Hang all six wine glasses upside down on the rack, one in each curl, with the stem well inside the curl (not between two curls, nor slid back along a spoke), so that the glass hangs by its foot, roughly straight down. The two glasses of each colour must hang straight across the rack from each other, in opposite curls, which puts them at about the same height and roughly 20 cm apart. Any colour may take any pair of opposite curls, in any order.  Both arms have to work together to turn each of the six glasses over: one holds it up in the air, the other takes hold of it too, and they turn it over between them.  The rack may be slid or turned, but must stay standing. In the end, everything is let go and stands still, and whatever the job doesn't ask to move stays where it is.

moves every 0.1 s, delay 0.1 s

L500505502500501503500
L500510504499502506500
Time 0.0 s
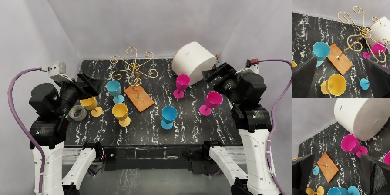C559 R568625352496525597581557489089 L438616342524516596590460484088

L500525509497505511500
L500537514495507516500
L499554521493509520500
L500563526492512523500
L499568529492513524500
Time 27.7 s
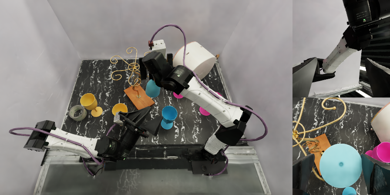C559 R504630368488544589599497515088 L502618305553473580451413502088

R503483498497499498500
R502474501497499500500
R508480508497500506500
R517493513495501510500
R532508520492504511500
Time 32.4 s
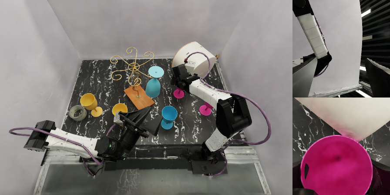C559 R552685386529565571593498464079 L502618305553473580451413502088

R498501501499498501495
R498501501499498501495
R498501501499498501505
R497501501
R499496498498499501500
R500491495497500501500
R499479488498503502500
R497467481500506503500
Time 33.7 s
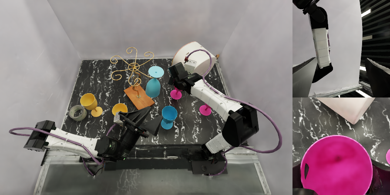C559 R545669374527564572592505461079 L502618305553473580451413502088

R511428440508503503500
R508430441506497512500
R503429442504493520500
R490435445501488527500
R478443448498483532500
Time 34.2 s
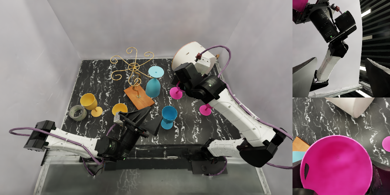C559 R542640355515557581591524467079 L502618305553473580451413502088

R467455452493479533500
R461463454490477533500
R459460459491477532500 L500500504498499497500
R459454463493478533500 L500501509496499494500
R465448475498483531500 L500504524493495490500
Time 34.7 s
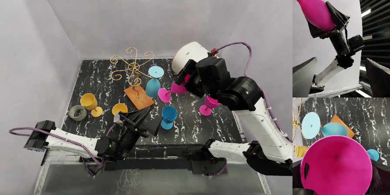C559 R532623342477558578583554484079 L502618305553473580451413502088

R470445486503488528500 L501507537491492487500
R479456496504494521500 L501509546490489486500
R485465502505497515500 L501507547490489486500
R491477504503499510500 L500500537493492488500
R495483503503500507500 L499497527496493491500
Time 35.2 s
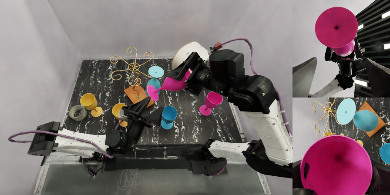C559 R523609336451548573566575496079 L503622319539476589442419504088

R497485502503501506500 L500498515498497494500
R498486502503501505500 L502499507499499497500
R499486501503501505500 L501498504499499497500
R499486502503501505500 L500497503
R499487501503500505500 L500497503
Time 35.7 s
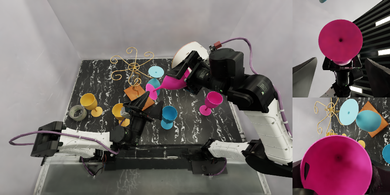C559 R522607337450547573565576496079 L503622324535477591438421503088

R499491501502500503500 L500497503
R500495500 L500497502
R501498499 L500498502
hold
hold
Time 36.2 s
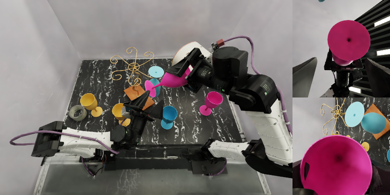C559 R521604337448543574562579498079 L503622324534476591437422503088

hold
R500502500
hold
hold
R501502500
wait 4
R503503499501501499500
R506504498503503498500
R507506500504504496500
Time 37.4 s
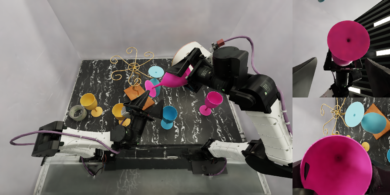C559 R522604337448543574562579498079 L503622324534476591437423503088

R509506502506505495500
R506504503506504496500
R504506503505503496500
R500503505503502498500 L502501502500502500500
R497499507501502499500 L504502504501503501500
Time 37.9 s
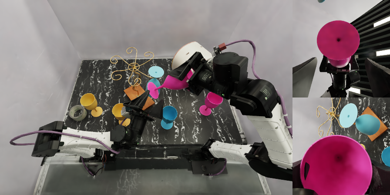C559 R524607336452543577564577498079 L503622324534476591436423503088

R497498506 L505502509501504501500
R497499506 L507502511502505501500
R499498504 L507502512503506501500
R500497503 L508502512503507501500
R500496503 L508503512503508502500
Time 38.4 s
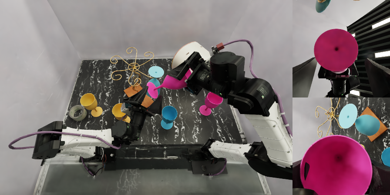C559 R523608337452543576565576497079 L502622330532475592435424502088

R501496503 L509504511502508502500
R500497502 L507505512501507502500
L506505511501507502500
L506504509501506502500
L504504507501505502500
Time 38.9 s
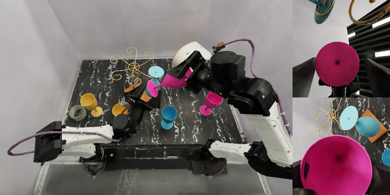C559 R523607338453542578565576497079 L501623337533474591436423502088

L505502503501504502500
L505501500501504501500
L505501497501504501468
L505501497501504501468
L504500497501503500476
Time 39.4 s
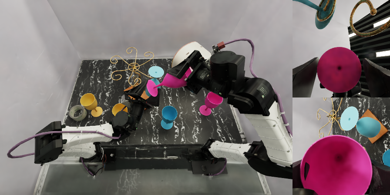C559 R523607338453542578564577497079 L501623339535475590437423502077

R501502500 L503499497501503500482
R501502500 L503499497501503500482
R501502500 L503499497501503500482
R501502500 L503499497501503500490
R501502499 L503499497
R499499499501500505500 L504502496500503506490
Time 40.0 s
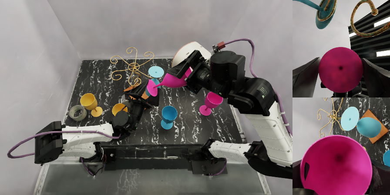C559 R523606338453542578564577497079 L501623339535474590437423503074

R498495498502500510500 L505504495500504513490
R497494498503500518500 L502505495500505521490
R495491498504499525500 L500505495500505528490
R494491499505500529500 L497502495501505533490
R494490499506500531500 L496501495501505534490
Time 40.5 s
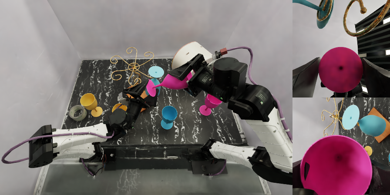C559 R523608337451537579556583496079 L500623339540478589445417504074

R494490500506501532500 L495500496501504535490
R494491501506501532500 L494500496501504534490
R494490501506501532500 L494499496501504534490
R493490501506502532500 L493499496501504534490
R494490500507502532500 L495502497501504534490
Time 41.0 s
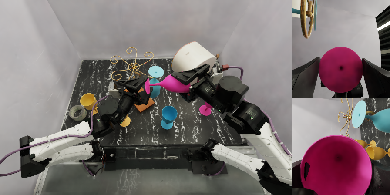C559 R523611336444516581523597497079 L496616339549492587478402503074

R496490501507503533500 L497505497501503535490
R497489500508503534500 L497505497501503535490
R498486500508504534500 L496504498501503535490
R499485499508504535500 L496504499501503535490
R500485498508504535500 L496504498501503534490
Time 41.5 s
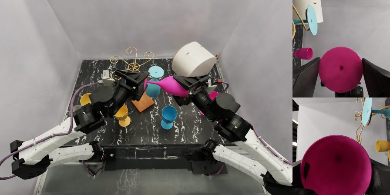C559 R521614335445494583490599501079 L494610339552505585511401499074

R499488498508503535500 L497506497501502535490
R498490499507503535500 L498506496501502535490
R498490498507503535500 L498506496501502534490
R499490497507503535500 L496506497501501534490
R498494496506502532500 L499505496501501531490
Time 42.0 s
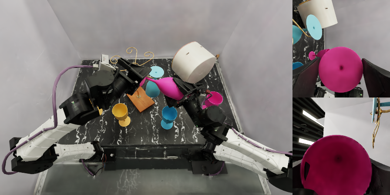C559 R518617336454473585458591506079 L493604339550518585543410494074

R498497495505501529500 L501503495502502529490
R495504496503500519500 L504502496501502521490
R491511496502498510500 L507499496501502514490
R494506496502498505500 L507502496500501507490
R495502496502497502500 L506502496500501503490
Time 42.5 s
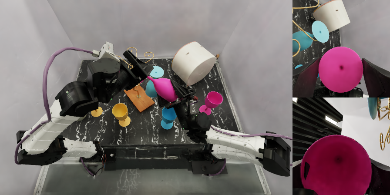C559 R514619336464461585437577510079 L493600339545527585564423491074

R495502496502497499500 L505504496
R496501496502497499500 L506504496
R496502496501497499500 L506504496
R496501495502497499500 L506504496
R495502495501497499500 L505504496
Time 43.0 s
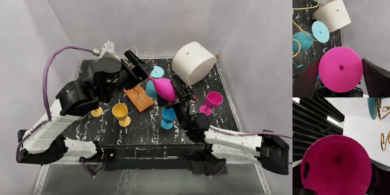C559 R514619336465460585436577510079 L493600339545528585565424491074

R495502496501497499500 L505504497
R495502496501497499500 L505504498
R495503497501497499500 L505505498
R496503497501497498500 L505505499
R496502497501497498500 L505504499
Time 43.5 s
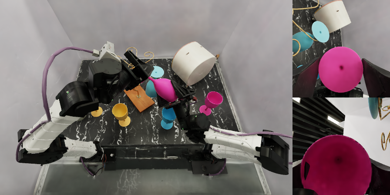C559 R514619336465459585436576510079 L493599338544527586565425491074

R496502497501497498500 L505504499
R496502497501497498500 L504504500
R496502497501497498500 L504504500
R496501498501498498500 L504503500
R495500498501498498500 L504502500
R495500497 L503501499
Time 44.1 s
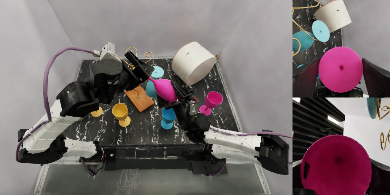C559 R514619336465459584436576510079 L493600338544528585565425491074

R496500498 L502500499
R496500498 L502500499
R496500498 L502500499
R496500498 L502500499
R496500498 L502500499
R496500498 L502500499
R496500498 L502500499
R497500499 L502500499
R497500499 L502500499
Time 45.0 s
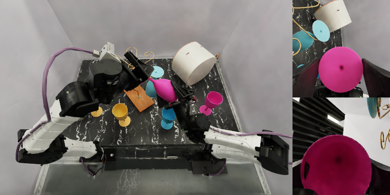C559 R514619336464459584436576510079 L493600338544528585565425491074

R497500499 L502500499
R498500499 L503500500
L503499500
L503499500
L502498499
L502498499
L502498499
L502498499
L502499500
L502499499
L502498499
R500500500500500500514 L501499500
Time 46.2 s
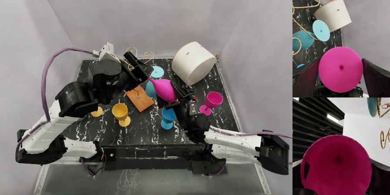C559 R513619335463459584436576510079 L493600338544528585565424491074

R501499500500500500510 L500500501500500500490
R502499501499500501508
R510498507497504504500 L498498502
R518500506497504507500 L498497501
R524503504498503508500 L497497501
